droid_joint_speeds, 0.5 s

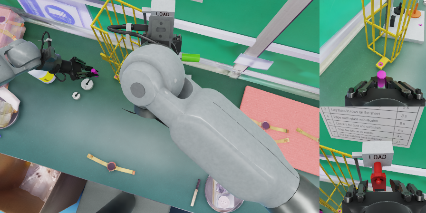R joints 53 53 -65 100 153 -31 67, 612 -52 458, 67 15 -73, 22 -98 0, 49. L joints -24 -35 85 -76 -60 12 35, 569 226 100, 30 -57 -77, -88 -47 0, 17. Camera 295 -137 997, 23 7 -97, 28 -96 0

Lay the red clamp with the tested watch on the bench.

[0.04, 0.02, -0.10, -0.02, -0.02, 0.03, -0.08, 0.44, 0.00, 0.00, 0.00, 0.00, 0.00, 0.00, 0.00, 1.00]
